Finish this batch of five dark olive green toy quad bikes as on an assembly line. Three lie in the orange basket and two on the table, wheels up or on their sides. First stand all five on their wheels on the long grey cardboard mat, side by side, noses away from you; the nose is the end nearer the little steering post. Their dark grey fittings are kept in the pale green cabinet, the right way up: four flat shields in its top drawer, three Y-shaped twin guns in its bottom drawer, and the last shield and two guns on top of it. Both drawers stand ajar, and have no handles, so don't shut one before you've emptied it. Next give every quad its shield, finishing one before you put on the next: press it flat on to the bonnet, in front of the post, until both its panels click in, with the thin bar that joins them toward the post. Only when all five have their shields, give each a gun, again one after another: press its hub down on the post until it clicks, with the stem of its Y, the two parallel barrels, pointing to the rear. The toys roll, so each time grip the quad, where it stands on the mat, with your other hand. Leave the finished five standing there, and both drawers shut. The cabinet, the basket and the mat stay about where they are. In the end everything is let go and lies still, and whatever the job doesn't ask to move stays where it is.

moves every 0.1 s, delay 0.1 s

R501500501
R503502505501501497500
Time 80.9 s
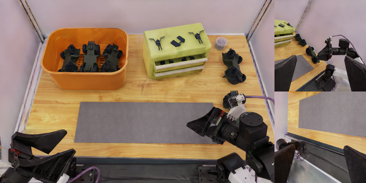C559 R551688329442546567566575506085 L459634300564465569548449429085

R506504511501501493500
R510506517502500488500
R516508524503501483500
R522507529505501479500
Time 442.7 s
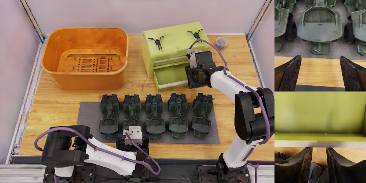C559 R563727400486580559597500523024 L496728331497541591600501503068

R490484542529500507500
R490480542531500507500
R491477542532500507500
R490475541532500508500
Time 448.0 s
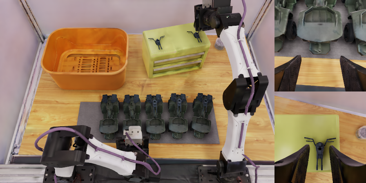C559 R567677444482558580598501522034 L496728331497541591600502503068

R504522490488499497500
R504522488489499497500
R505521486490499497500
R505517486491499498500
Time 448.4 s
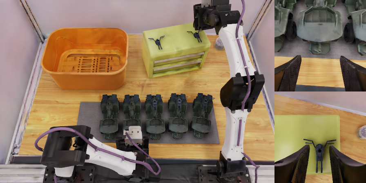C559 R567678445482560578598501522034 L496728331497541591600502503068

R504517487491499498500
R504517487491499498500
R504515488492499498500
R503512491494499498500
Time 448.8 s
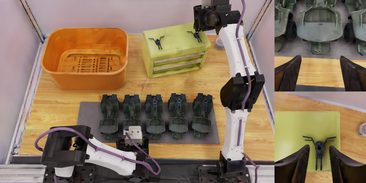C559 R567680443482563576598501522034 L496728331497541591600502503068

R501509494496499499500
R500506497
R499504499
R499503500
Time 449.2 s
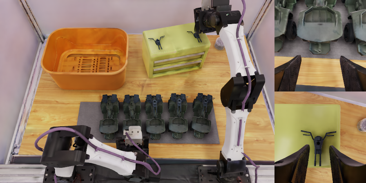C559 R568682441483566573597501523034 L496728331497541591600502503068

R499502500
R499502501
hold
hold
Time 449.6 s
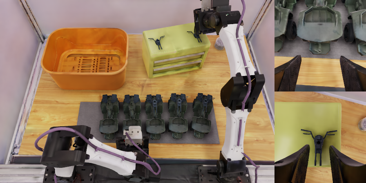C559 R568683441482566573597501523034 L496728331497541591600502503068

R500499501
R500499501
R500499501
R500497502
R500497502
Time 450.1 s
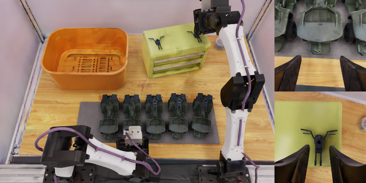C559 R568683441482567572597501523034 L496728331497541591600502503068

R500497502
R499504501 L503502505507500499500
R498511500501502500500 L507503511514500497500
R498510499 L508508514514501498500
R498495498503502500500 L509509515513502497500
R500500500500500500500 L500500500500500500500
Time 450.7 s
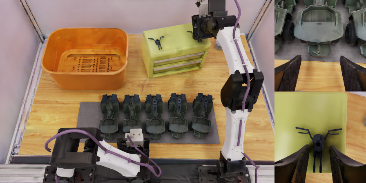C559 R568691441483570569597502523034 L496732333497533594600502503068

R500500500 L500500500500500500500
L499498499
L501498500
L502498499
